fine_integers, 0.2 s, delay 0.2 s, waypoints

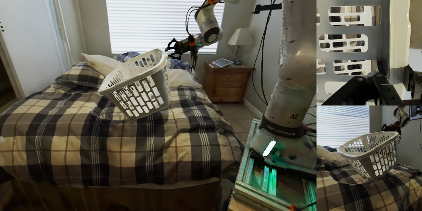R 637 -217 392, 77 53 -37, 30 22 93, 22. Camera 94 671 566, 49 -74 -46, -83 -56 2
63658,-21697,39171,10294,19850,13404,2181

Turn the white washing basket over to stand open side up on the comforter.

62762,-21827,32362,9308,17890,15332,4
